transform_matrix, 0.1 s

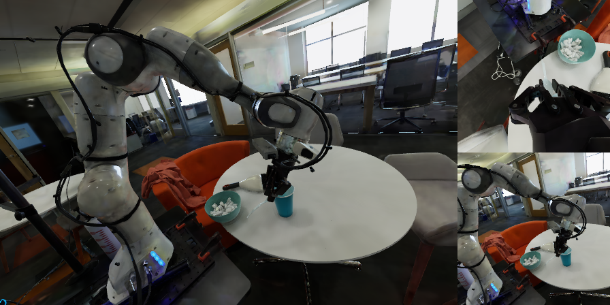R 385 -255 173, -43 27 -86, 55 83 -2, 30. Camera 48 -582 550, 52 77 -37, 74 -62 -25
matrix: -0.713 0.553 -0.432 0.385 0.483 0.833 0.269 -0.255 0.508 -0.017 -0.861 0.173; gripper: 0.030

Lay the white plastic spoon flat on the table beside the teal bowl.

matrix: -0.519 0.761 -0.390 0.351 0.608 0.649 0.457 -0.261 0.601 0.000 -0.799 0.127; gripper: 0.000
